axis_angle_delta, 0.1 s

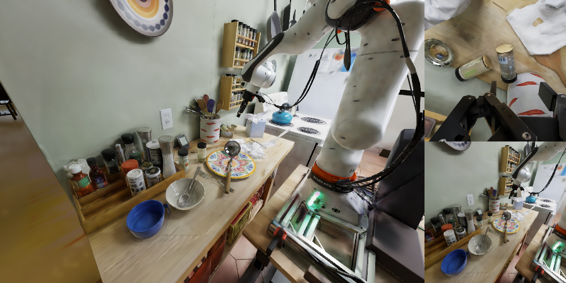R 565 -162 192, 31 13 -94, -55 84 -6, 63. Camera 7 633 457, 63 -63 -45, -69 -73 5

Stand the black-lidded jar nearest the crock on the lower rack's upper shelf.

position: 1.4 1.8 -6.3; rotation: -0.76 0.58 0.29 18.5; gripper: 6.3
